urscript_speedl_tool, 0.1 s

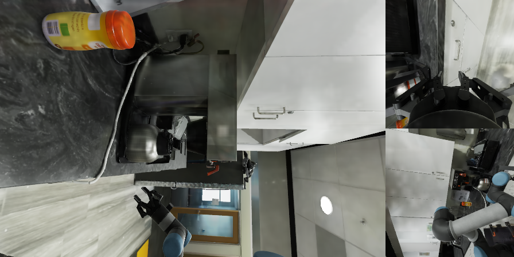R 778 318 -495, 24 75 61, -23 66 -72, 44. Camera 342, 97 9 -21, 9 -100 0

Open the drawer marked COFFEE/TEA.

speedl(in_tool([0.077, 0.095, 0.166, 0.35, 0.04, 0.12]), a=5)
rq_move(154)
